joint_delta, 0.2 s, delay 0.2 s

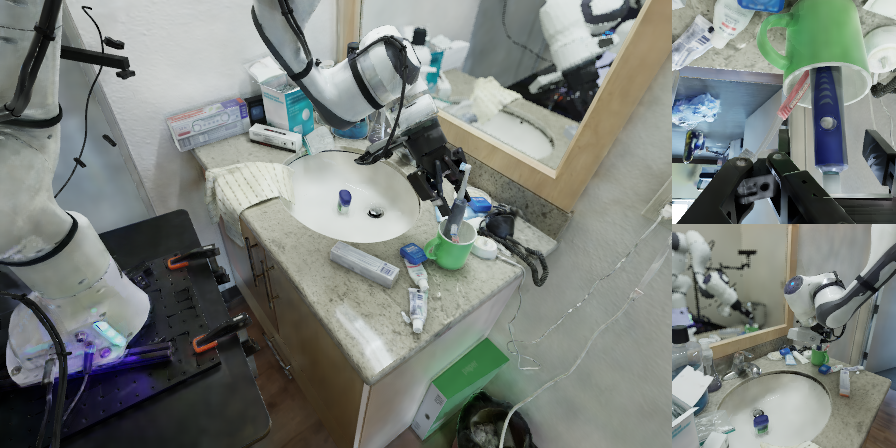R joints -10 27 9 -109 -67 125 121, 642 -174 144, 13 -71 -69, 98 19 -2, 58. Camera 170 -516 606, 37 61 -70, 87 -50 2

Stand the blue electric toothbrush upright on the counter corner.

R490509499505501522495499
